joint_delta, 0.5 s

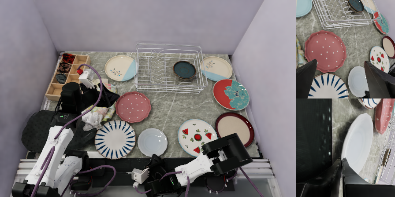R joints 108 100 34 0 55 -13, 50 -18 24, 71 49 -51, 56 6 83, 6. L joints -7 47 39 -12 30 -23, 265 180 243, 75 -59 -30, -39 -75 53, 87. Camera -187 50 964, 51 -4 -86, -1 -100 4

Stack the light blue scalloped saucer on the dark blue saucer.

R473344522300469475494
